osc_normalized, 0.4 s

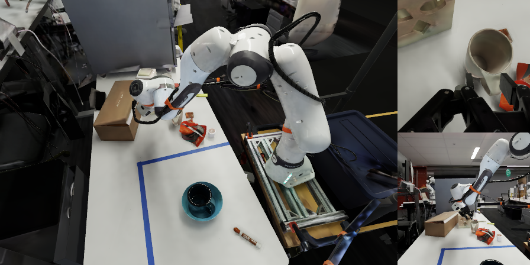R 498 -418 154, -29 -49 -82, -93 35 12, 36. Camera 469 434 899, -11 -66 -74, -99 17 0

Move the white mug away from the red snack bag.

[0.002, -0.004, 0.001, 0.003, 0.000, -0.003, 0.15]
